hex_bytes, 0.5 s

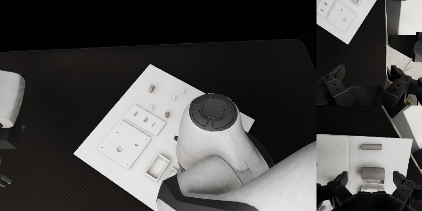R 80 685 200, 0 100 1, -51 1 -86, 85. L -243 449 167, 1 100 0, 2 0 -100, 85. Camera 771, 0 87 50, 100 0 0

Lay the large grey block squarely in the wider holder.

7A28258C48007F783A005800800800800800800003
